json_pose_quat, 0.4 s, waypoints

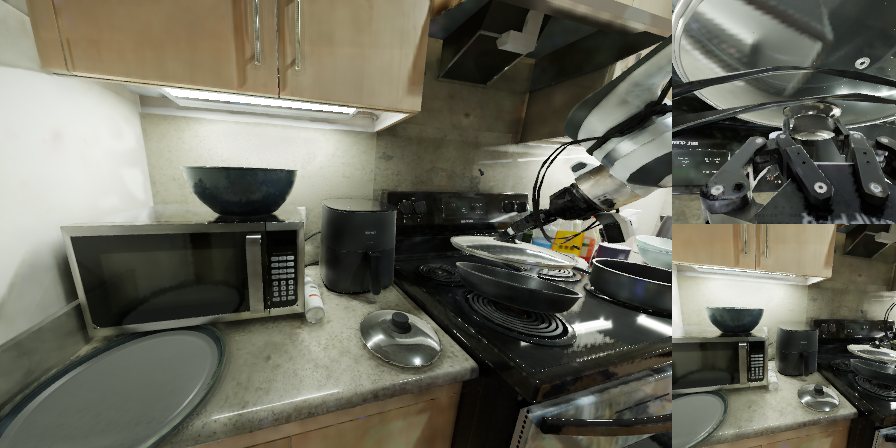R 560 -236 200, 73 6 -68, -9 100 0, 47. Camera 264 424 335, 88 -43 -21, -43 -90 3
{"arm": {"position": [0.560, -0.236, 0.200], "rotation": [0.401, -0.041, 0.915, 0.017], "gripper": 0.047}}

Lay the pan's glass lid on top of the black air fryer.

{"arm": {"position": [0.632, -0.118, 0.287], "rotation": [0.411, -0.103, 0.905, 0.034], "gripper": 0.007}}
